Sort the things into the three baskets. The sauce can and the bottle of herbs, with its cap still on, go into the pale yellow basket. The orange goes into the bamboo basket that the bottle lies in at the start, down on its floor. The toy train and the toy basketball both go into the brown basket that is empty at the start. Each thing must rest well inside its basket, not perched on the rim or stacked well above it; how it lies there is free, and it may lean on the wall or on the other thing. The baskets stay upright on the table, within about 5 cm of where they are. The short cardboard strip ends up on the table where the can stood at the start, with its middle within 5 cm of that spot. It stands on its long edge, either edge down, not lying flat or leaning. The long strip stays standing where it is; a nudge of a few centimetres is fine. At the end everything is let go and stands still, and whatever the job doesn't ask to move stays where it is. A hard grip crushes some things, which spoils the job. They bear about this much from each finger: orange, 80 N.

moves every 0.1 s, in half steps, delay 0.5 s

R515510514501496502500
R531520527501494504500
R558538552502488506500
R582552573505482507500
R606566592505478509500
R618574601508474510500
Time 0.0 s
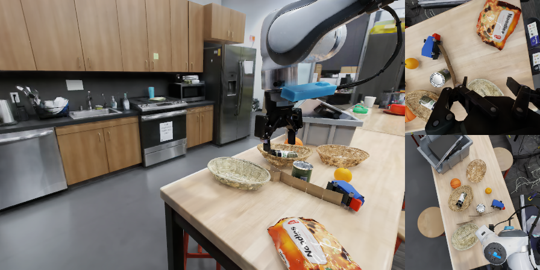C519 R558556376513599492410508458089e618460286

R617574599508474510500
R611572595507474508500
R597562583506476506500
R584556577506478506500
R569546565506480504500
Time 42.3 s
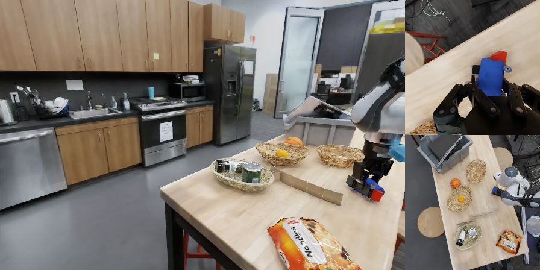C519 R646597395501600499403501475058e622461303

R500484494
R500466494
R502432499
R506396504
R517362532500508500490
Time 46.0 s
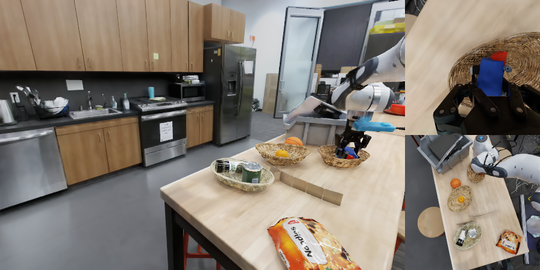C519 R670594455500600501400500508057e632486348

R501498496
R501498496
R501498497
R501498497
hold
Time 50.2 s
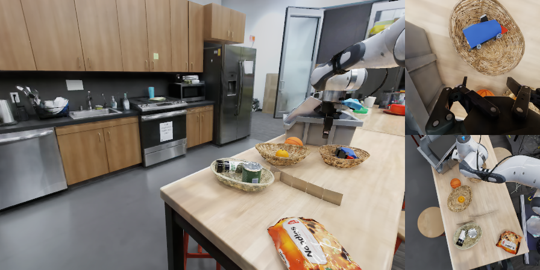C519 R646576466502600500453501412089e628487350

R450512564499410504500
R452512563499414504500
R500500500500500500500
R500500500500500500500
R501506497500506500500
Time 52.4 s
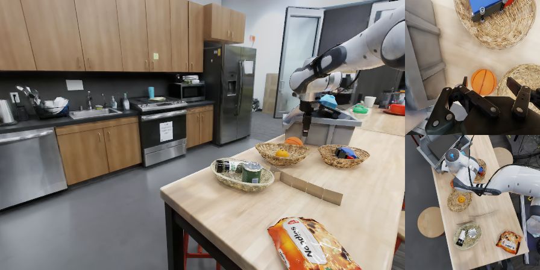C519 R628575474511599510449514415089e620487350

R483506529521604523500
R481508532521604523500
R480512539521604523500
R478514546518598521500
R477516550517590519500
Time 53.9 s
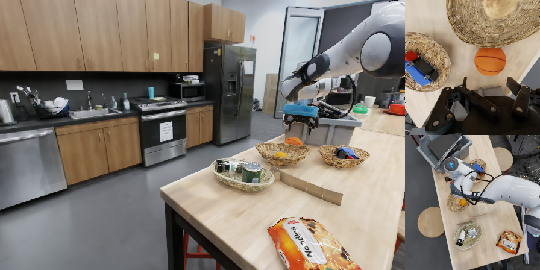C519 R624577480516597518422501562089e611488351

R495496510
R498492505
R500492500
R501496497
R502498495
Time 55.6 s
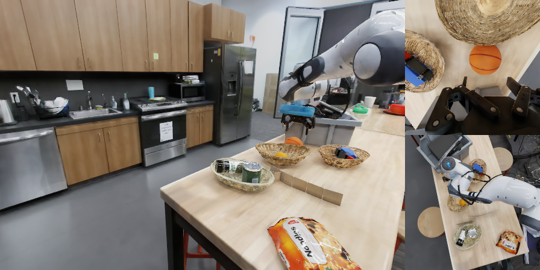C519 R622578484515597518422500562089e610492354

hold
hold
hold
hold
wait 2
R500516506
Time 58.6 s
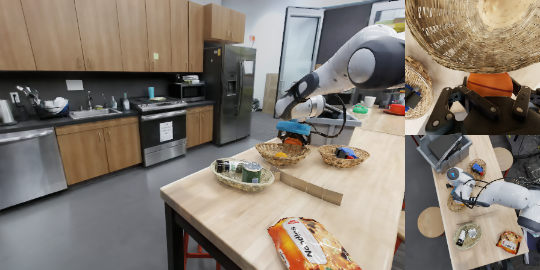C519 R618597480513598518421500561089e608494355

hold
hold
hold
hold
hold
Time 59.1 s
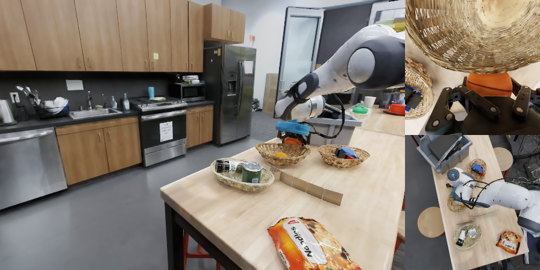C519 R618597480514597519422500562089e608494355

R500500500500500500460
R500500500500500500460
R500502500500500500460
R500502500500500500460
R500500500500500500460
hold
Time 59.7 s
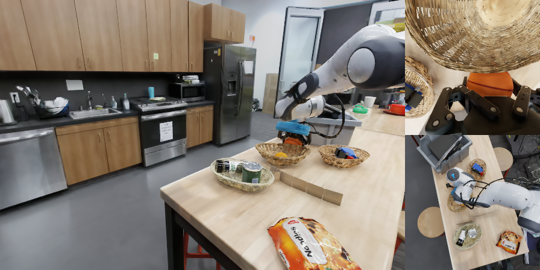C519 R619597480515597519422500562088e608494355

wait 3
R502484506
R505466509
R515432512
R522404516498502501490
R549386487492518507490
R570380463486532513490
R591408422482544521490
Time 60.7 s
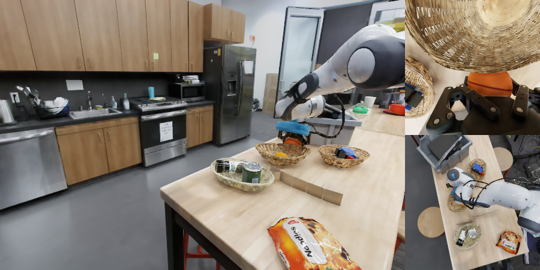C519 R619596480515597519422500562085e608493355

R599440394481548526490
R594476374480550528490
R586502362480548528490
R566528373483542525490
R551544385487538524490
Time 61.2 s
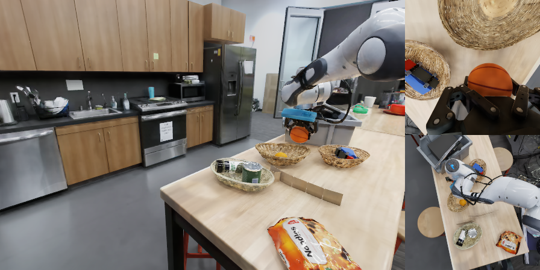C519 R627580479515597516428500570085e611488351

R525562419491524518490
R504574452496514514490
R492570482499506511490
R487566498503504508490
R486550509503502508490
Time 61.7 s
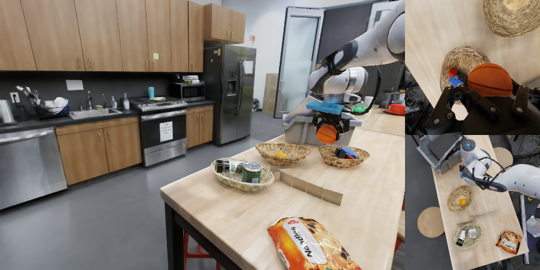C519 R648576458507600503452501588085e618480343

R488540515504502505490
R491524516502500506490
R491514518504500505490
R491506518504500505490
R491504518505500507490
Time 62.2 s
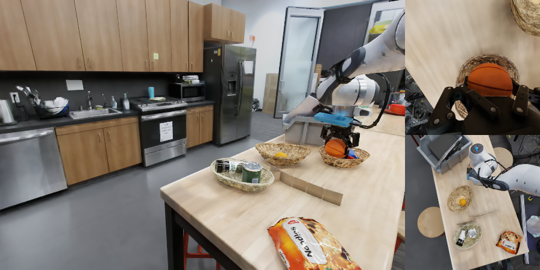C519 R651589448502600498460503591085e620478341

R491504518503500508490
R493504517503500508490
R495504517
R499502515
R500502513
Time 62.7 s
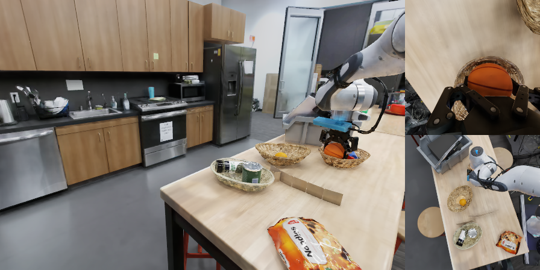C519 R651592448503600498460502591085e619479343

R501502510
R502500506
hold
hold
R499498496
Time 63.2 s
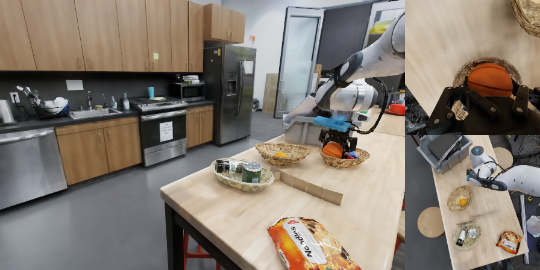C519 R650593449500600500460500592085e620480343

R499498496
R498498494
R498498494
R498498494
R498498494
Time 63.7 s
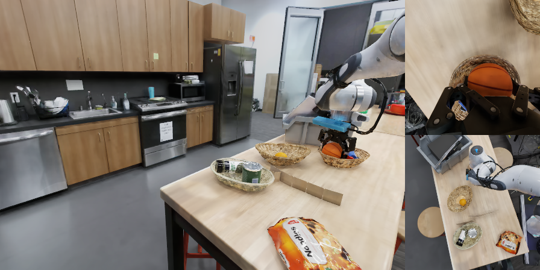C519 R650593451500600500460500591085e620481344

R498498494
R498498494
R499498496
R499498496
hold
hold
R499496498499500498514
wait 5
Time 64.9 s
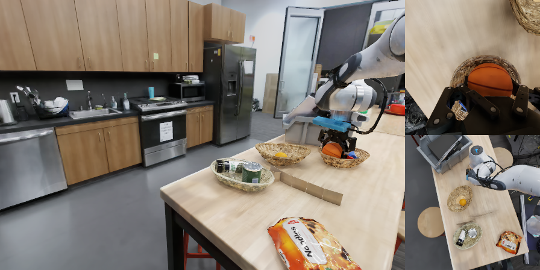C519 R650593450499600500460500591085e620481344

hold
R504502499
R504502499
R504502499
R504480499
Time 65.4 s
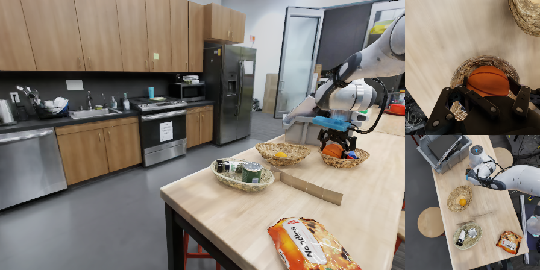C519 R650592450499600500459500591089e620480344

R502458499
R500420500
R498388501
R467368497501480504500
R433364491502460506500
R384402483503436508461
R347444479503420509461
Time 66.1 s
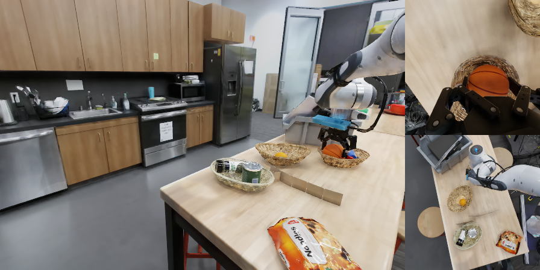C519 R650590450500600499459501591089e620479343

R326482474503410509465
R322506469501406508475
R325512465503404508484
R330510468503404509494
R333504469503404509500
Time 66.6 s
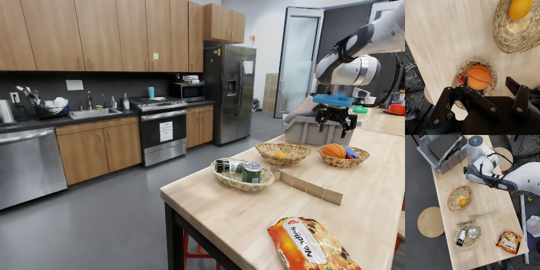C519 R640568449498600500443499582081e619473334

R333502471504404511500
R333504471504404511500
R332506474504406511500
R344522478502412512500
R357536484502418512500
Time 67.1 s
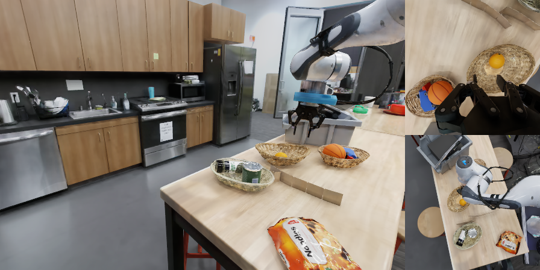C519 R604567445493600497407495537051e613471330

R380552495501426510500
R396564504501434510500
R416566514501444510500
R429564520503452509500
R445552525505466509500
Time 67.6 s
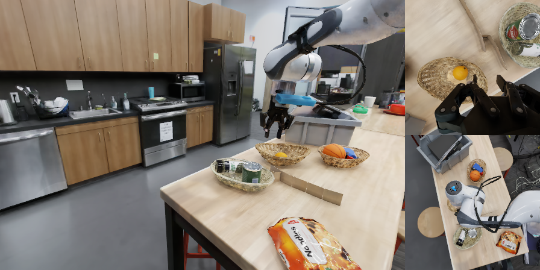C519 R572568437491599494403490479051e608471329

R457542528505478509500
R469528528505488507500
R480518528506494506500
R485510529506496506500
R486508526506496506500
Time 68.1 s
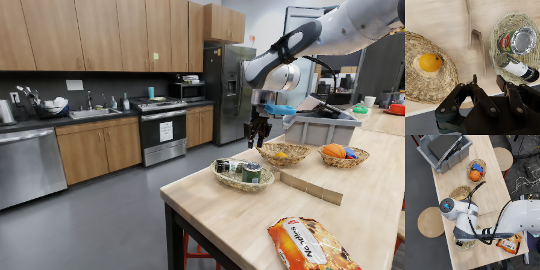C519 R555577433491599488417486446051e603475333

R488508525506496506500
R487508524506496504500
R488510521504498505500
R490508514
R494506508
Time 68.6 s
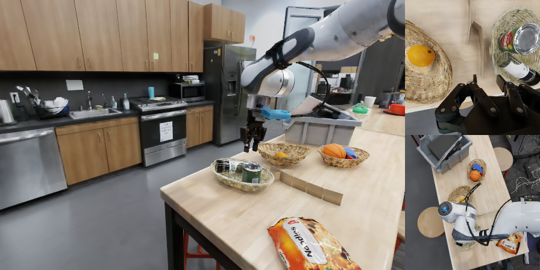C519 R552581433491599488420485441051e602477336

R497500503
hold
R499496498
R501496496
R501498496
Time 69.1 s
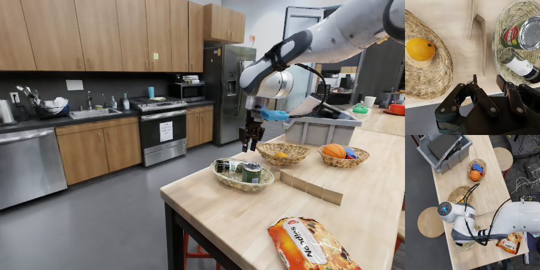C519 R551582436490599490422486439051e601478337

R501498496
R501498496
R502498495
R502498495
R502498495
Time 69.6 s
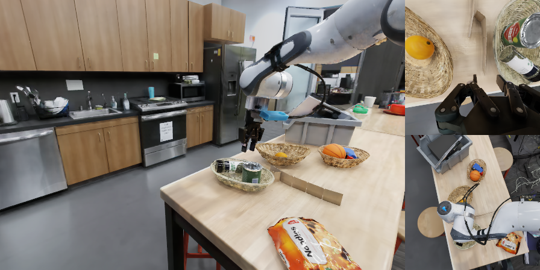C519 R551582437489599490422485440051e601478338

R502498495
R502498495
R502498495
R502498495
R502498495
R502498495
R501512491500498500468
R500526487499498498468
R498544488500498500471
R495554491500498500481
R491558499503498501491
R489560504
R488554508
R489550510
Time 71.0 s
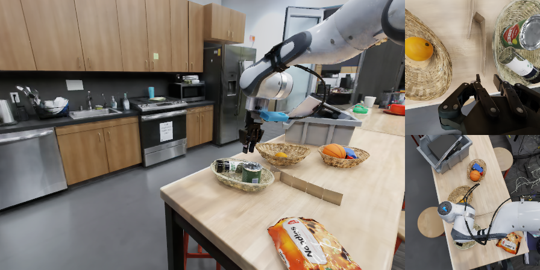C519 R551583435489599489422484439033e601478338

R489540510
R489532512
R489524512
R490518514
R490514514
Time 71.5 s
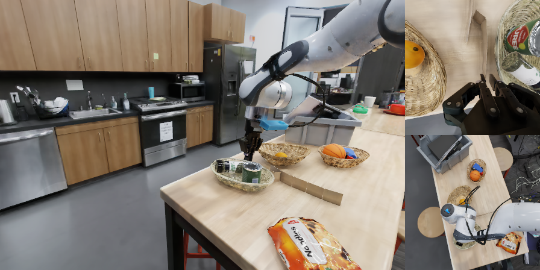C519 R551591433489599488423484439018e601479339

R492514513
R492514513
R492514513
R493512511
R494510506
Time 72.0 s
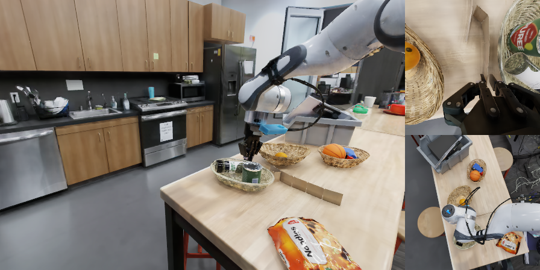C519 R550594433489599488423484439018e601480340

R495504504
R497500503
R497496503
R499496504
R501496504
R501496502
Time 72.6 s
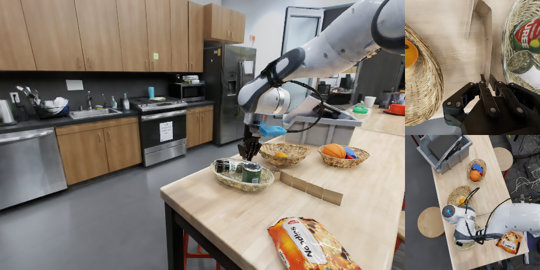C519 R550596434489599489423484439018e600481341

hold
hold
hold
hold
R501500497499500498482
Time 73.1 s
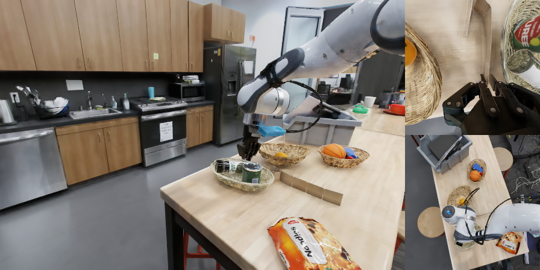C519 R549596434488599490423485438018e600481341

R501500497499500498482
R501500497497500499486
R502500499497500499495
hold
hold
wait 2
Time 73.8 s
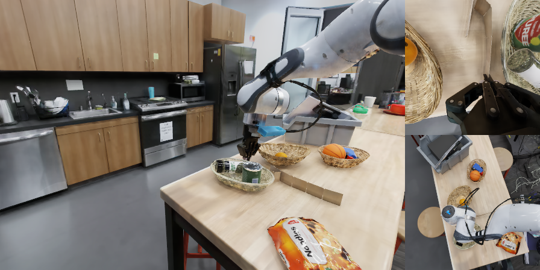C519 R549596434489599490423485438004e600481341

hold
hold
hold
R502480499
R502460499
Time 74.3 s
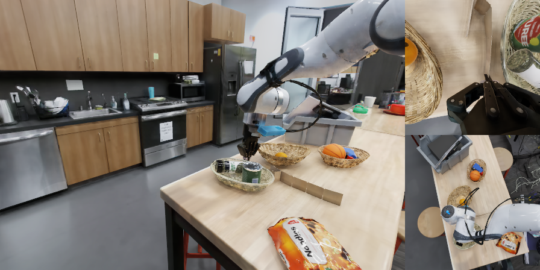C519 R549596434489599489423485438001e600481341

R502424499
R503394497
R533376484
R562370470
R606404453
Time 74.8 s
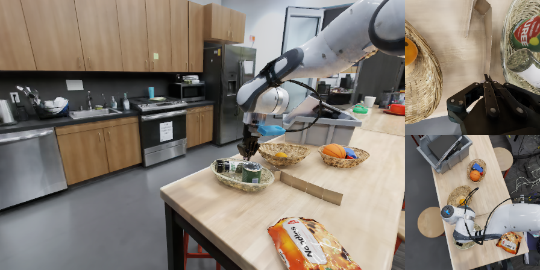C519 R549595434489599489423484438001e600481341

R637442438502502499499
R657484422
R660508413
R629544419
R593574434506500504499
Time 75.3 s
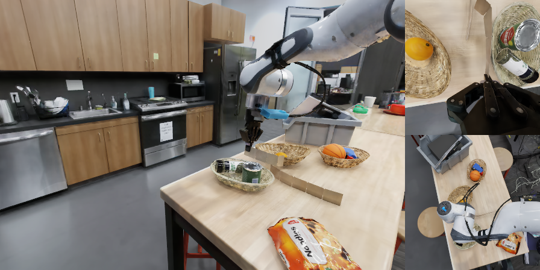C519 R552578435489599489423484439001e602476336

R549594453508500504499
R520602467508500504499
R504590480508498504499
R499578490506498504499
R496558495506498504499
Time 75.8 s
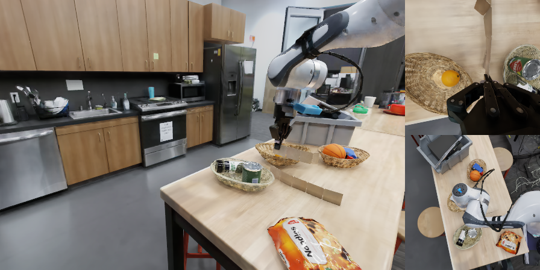C519 R579576426490599487421484440001e610469325

R495544498506498504499
R494526500508498504499
R494514500508498504499
R493506498508498504499
R495504498508498504499
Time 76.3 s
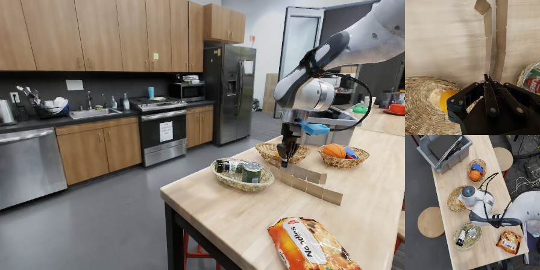C519 R584592421490599487421484441001e611469326

R495504498507498502499
R494504496507498502499
R496504495
R497504492
R499502492
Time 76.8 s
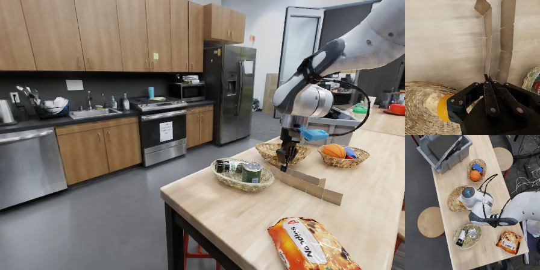C519 R584596421490599487421484441001e610470328

R499502492
R499502492
R500502494
R501502496
R501502497
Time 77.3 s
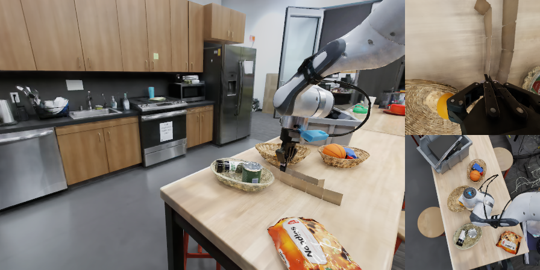C519 R583596422489599490422486440001e610470328

R501502497
R504502499
R504500501
R504500501498500501516
R503500501498500501516
R503500503498500501513
R501494510
R501490515
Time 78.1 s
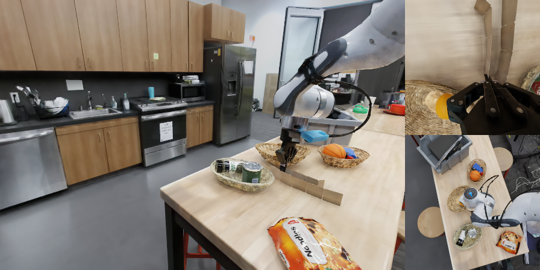C519 R583596421489599491422486439001e610470327

R501490515
R501490515
R499490515
R499492511
R499496504
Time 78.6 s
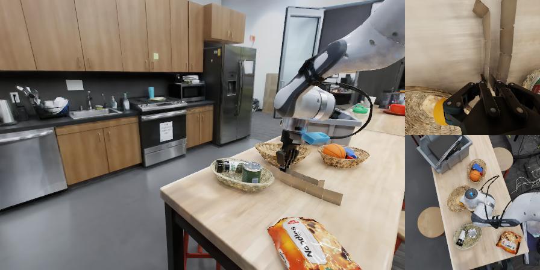C519 R583597420489599489422485440017e611470327

hold
R503484501
R505464502
R509428507
R511398507503500497500
R511374502509500490540
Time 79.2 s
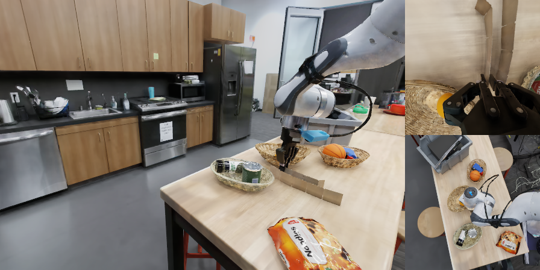C519 R583596421488599490422485440017e611470327

R514364497513500483540
R514374491514502478540
R510390486514504478540
R506414485512504481540
R506434487511504483540
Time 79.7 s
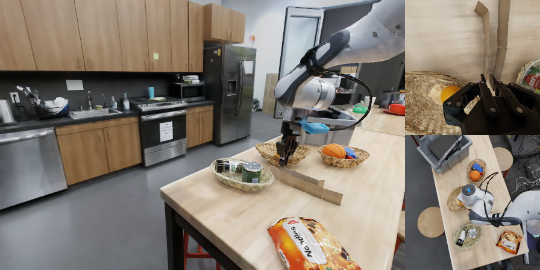C519 R583587424488599490422484439019e611469325

R507462489508504487532
R508480493505504490523
R508492493504504492514
R506498494502502493505
R506498494502502493500
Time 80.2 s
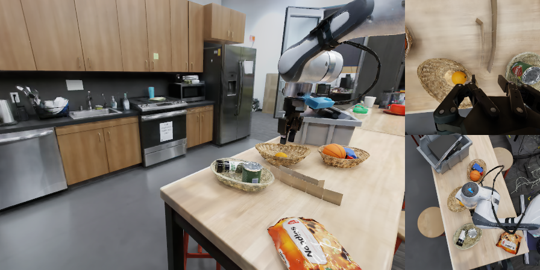C519 R584566424496600497422495438061e613464315

R506498494502502493500
R504498494502502495500
R504498492
R504498492
R504498494
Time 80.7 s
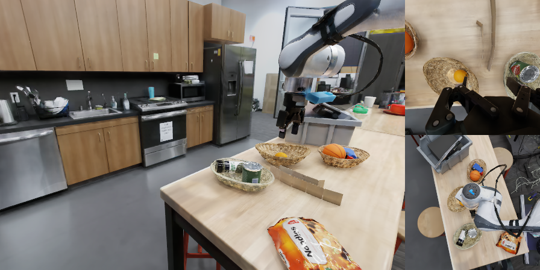C519 R584563424498600499422498438089e613463312

R504500494
hold
hold
hold
R498502505
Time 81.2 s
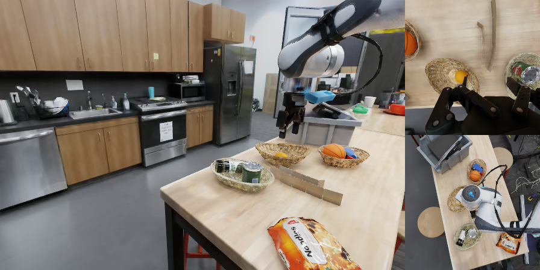C519 R585562423501600500421500439089e613463311

R498500505
R498500505
R498500505
R498500505
R498500505
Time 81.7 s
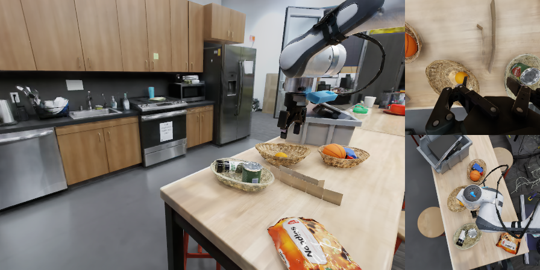C519 R585562422501600500421500439089e613463310

R499500504
R499502504
hold
hold
hold
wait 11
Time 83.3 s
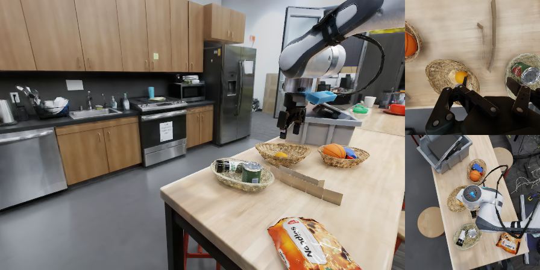C519 R585563423501600500421500439089e613463311

done
